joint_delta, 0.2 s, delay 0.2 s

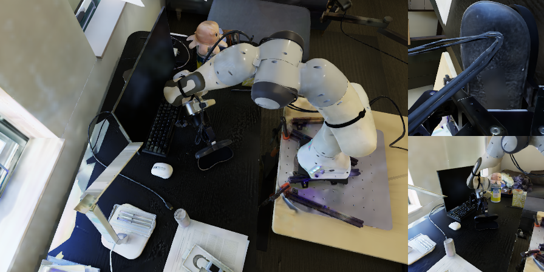R joints 7 45 -21 -104 44 86 103, 434 57 75, -56 67 -49, 31 -38 -87, 67. Camera 377 529 1102, 9 -45 -89, -98 -21 1

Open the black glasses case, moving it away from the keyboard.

R501497499497499505501521
